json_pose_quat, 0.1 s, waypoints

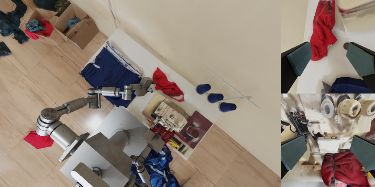R 352 -186 140, 89 1 -46, 1 -100 0, 82. L 575 73 88, 50 -41 -76, -86 -12 -49, 66. Camera 369 26 1308, 9 7 -99, 63 -78 0
{"right": {"position": [0.352, -0.186, 0.140], "rotation": [0.001, -0.855, -0.003, -0.518], "gripper": 0.082}, "left": {"position": [0.575, 0.073, 0.088], "rotation": [0.030, -0.666, 0.662, -0.343], "gripper": 0.066}}

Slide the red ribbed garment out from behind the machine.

{"right": {"rotation": [0.000, -0.855, -0.003, -0.518]}, "left": {"position": [0.578, 0.068, 0.086], "rotation": [0.035, -0.659, 0.666, -0.347], "gripper": 0.067}}
